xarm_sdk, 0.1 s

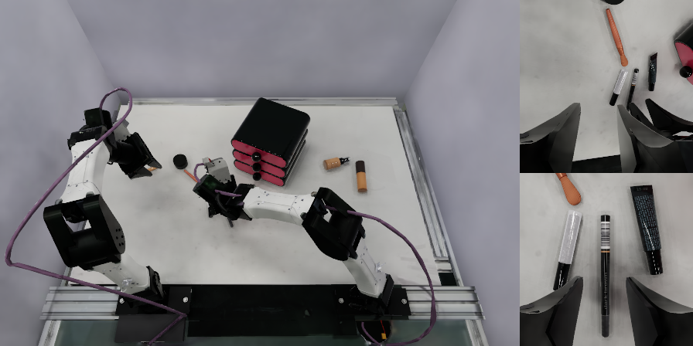R 295 128 55, 63 25 -73, 36 -93 -1, 40. L 352 332 164, 42 -27 -87, 41 -79 45, 38. Camera -147 7 965, 51 0 -86, 0 -100 0
right.set_servo_cartesian([295.0, 127.9, 54.7, -179.4, -42.9, 20.8])
right.set_gripper_position(385)
left.set_servo_cartesian([351.6, 331.9, 163.8, 152.8, -12.8, 33.9])
left.set_gripper_position(362)

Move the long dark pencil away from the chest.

right.set_servo_cartesian([288.9, 125.1, 46.6, -180.8, -41.3, 21.7])
right.set_gripper_position(382)
left.set_servo_cartesian([351.5, 331.9, 163.7, 152.8, -12.8, 33.9])
left.set_gripper_position(365)
